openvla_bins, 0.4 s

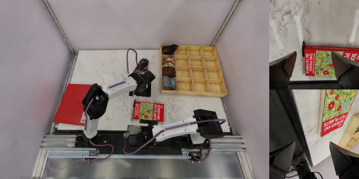R 109 236 871, 3 -3 100, 7 -100 -3, 83. L 36 38 987, 4 14 99, 100 5 -5, 84. Camera 955, -3 -49 -87

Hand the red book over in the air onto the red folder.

126 129 128 129 128 123 255 129 128 130 128 128 127 254
